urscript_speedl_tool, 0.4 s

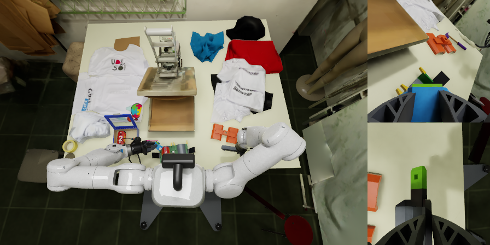R 332 1181 197, 4 99 -13, -6 -13 -99, 6. L -198 1163 238, 86 43 29, 50 -58 -64, 30. Camera 1343, -1 95 32, 100 1 0

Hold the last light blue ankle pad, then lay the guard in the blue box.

speedl(in_tool([-0.167, 0.019, 0.031, -0.33, -0.47, 0.33]), a=5) # right
rq_move(255) # right
speedl(in_tool([0.002, 0.001, 0.000, 0.00, 0.00, 0.00]), a=5) # left
rq_move(255) # left
